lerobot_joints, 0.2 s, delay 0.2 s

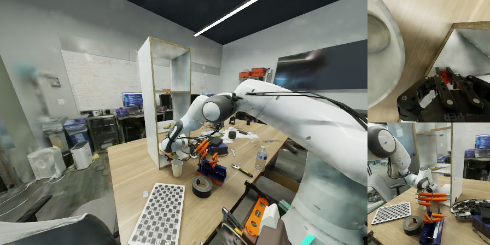R joints 13 64 -6 -82 20 165 54, 761 104 39, 32 8 -94, 83 47 32, 21. Camera 49 459 597, 78 -56 -27, -58 -81 0
{"j1.pos": 13.5, "j2.pos": 64.2, "j3.pos": -6.0, "j4.pos": -82.3, "j5.pos": 20.4, "j6.pos": 165.3, "j7.pos": 53.7, "grip.pos": 23}

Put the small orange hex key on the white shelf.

{"j1.pos": 14.5, "j2.pos": 66.4, "j3.pos": -6.6, "j4.pos": -78.5, "j5.pos": 20.3, "j6.pos": 163.5, "j7.pos": 53.9, "grip.pos": 0}
